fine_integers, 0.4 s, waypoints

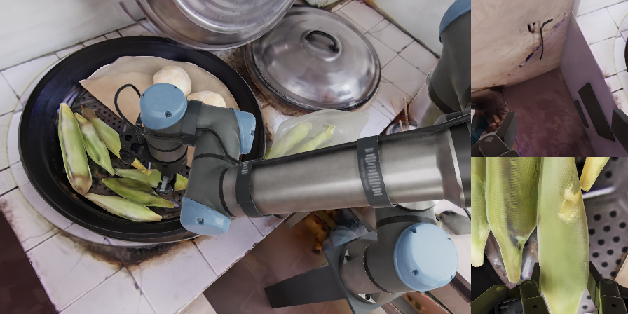R 367 -90 33, -3 -5 -100, 84 -54 0, 43. L 375 527 420, 48 -3 -87, -2 -100 2, 88. Camera 71 0 756, 38 -32 -87, -37 -91 18
36736,-8965,3349,27341,14926,-739,4338,37540,52693,42049,30193,-237,7813,8759

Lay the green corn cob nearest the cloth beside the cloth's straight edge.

36920,-11442,7905,28520,13470,316,322,37541,52693,42052,30193,-237,7814,8760
